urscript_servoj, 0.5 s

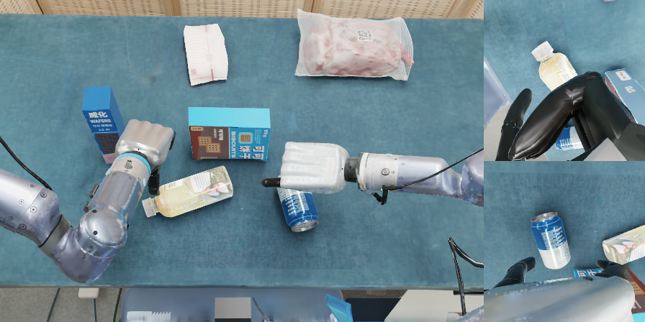R joints 17 -99 71 -81 -52 -53 -116, 337 -105 125, 12 12 -99, -2 99 11, 87, tips -7 78 135, -17 149 141, -25 76 98, -38 82 79, -53 78 68. L joints -59 -90 -18 -122 6 90 74, 359 142 122, -6 -17 -98, 99 -16 -4, 88, tips 5 75 136, 17 150 140, 25 80 93, 39 85 77, 54 82 65. Camera 0 2 854, 46 -1 -89, 2 -100 2
servoj([0.3033, -1.7239, 1.2413, -1.4079, -0.9093, -0.9292, -2.0305]) # right
rq_move(41) # right
set_thumb([-0.007, 0.078, 0.135]) # right
set_index([-0.017, 0.149, 0.141]) # right
set_middle([-0.025, 0.076, 0.098]) # right
set_ring([-0.038, 0.082, 0.079]) # right
set_little([-0.053, 0.078, 0.068]) # right
servoj([-1.0294, -1.5653, -0.3213, -2.1232, 0.0976, 1.5630, 1.2915]) # left
rq_move(34) # left
set_thumb([0.005, 0.075, 0.136]) # left
set_index([0.017, 0.150, 0.140]) # left
set_middle([0.025, 0.080, 0.093]) # left
set_ring([0.039, 0.085, 0.077]) # left
set_little([0.054, 0.082, 0.065]) # left

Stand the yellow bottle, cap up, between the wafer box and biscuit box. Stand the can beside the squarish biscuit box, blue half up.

servoj([0.3153, -1.8350, 1.3124, -1.0322, -0.8502, -1.2492, -2.4608]) # right
rq_move(24) # right
set_index([-0.017, 0.148, 0.141]) # right
servoj([-0.9413, -1.8999, -0.3565, -1.9409, 0.1997, 1.8002, 1.1066]) # left
rq_move(19) # left
set_index([0.017, 0.149, 0.140]) # left
